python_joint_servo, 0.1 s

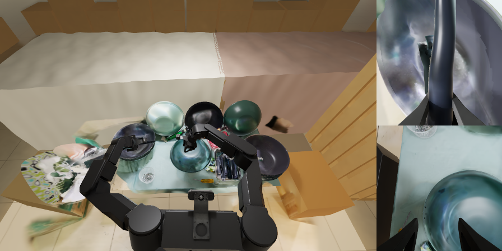R joints -79 8 81 -57 -84 50 68, 492 77 223, -14 44 -89, 99 15 -8, 47. L joints 61 -55 -55 70 15 -56 -36, 553 433 174, 52 4 -85, -84 -19 -52, 21. Camera -107 37 1171, 64 2 -77, 2 -100 -1
right.servo_j([-1.374, 0.138, 1.420, -1.001, -1.463, 0.867, 1.190])
right.gripper.move(0.047)
left.servo_j([1.057, -0.967, -0.956, 1.222, 0.270, -0.974, -0.634])
left.gripper.move(0.021)

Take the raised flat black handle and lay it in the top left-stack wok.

right.servo_j([-1.394, 0.163, 1.441, -1.023, -1.474, 0.861, 1.200])
right.gripper.move(0.048)
left.servo_j([1.156, -0.889, -0.985, 0.920, 0.274, -1.108, -0.583])
left.gripper.move(0.000)
